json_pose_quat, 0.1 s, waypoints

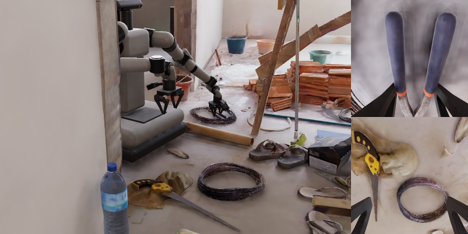R 356 -175 332, -1 1 -100, 0 100 1, 89. L 160 675 16, -6 12 -99, -50 -86 -8, 45. Camera 1239 -1474 866, -52 79 -34, 84 55 0
{"right": {"position": [0.356, -0.175, 0.332], "rotation": [0.004, -0.002, -1.000, -0.006], "gripper": 0.089}, "left": {"position": [0.160, 0.675, 0.016], "rotation": [0.052, -0.964, 0.255, 0.043], "gripper": 0.045}}

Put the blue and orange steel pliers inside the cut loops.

{"right": {"position": [0.356, -0.173, 0.334]}, "left": {"position": [0.163, 0.672, 0.014], "rotation": [0.043, -0.964, 0.260, 0.041], "gripper": 0.000}}
